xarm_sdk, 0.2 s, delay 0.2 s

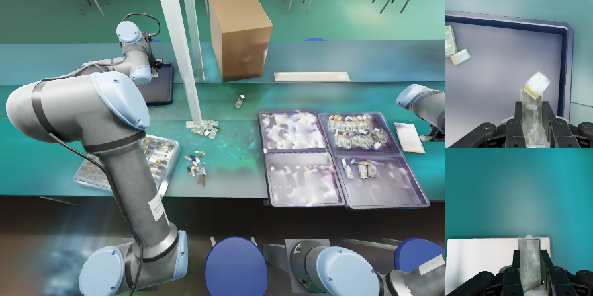R 473 -897 85, -5 -39 -92, -99 13 0, 22. L 854 363 121, 46 11 -88, 23 -97 0, 22. Camera 77 -2 766, 45 1 -89, 0 -100 -1
right.set_servo_cartesian([472.6, -896.5, 85.2, -179.8, -23.0, -97.6])
right.set_gripper_position(217)
left.set_servo_cartesian([854.4, 362.7, 121.5, 179.9, -27.9, 13.3])
left.set_gripper_position(217)

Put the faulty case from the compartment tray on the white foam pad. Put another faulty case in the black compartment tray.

right.set_servo_cartesian([472.6, -896.5, 85.2, -179.8, -23.0, -97.8])
right.set_gripper_position(4)
left.set_servo_cartesian([721.8, 314.5, 160.6, 179.9, -27.8, 5.9])
left.set_gripper_position(1)
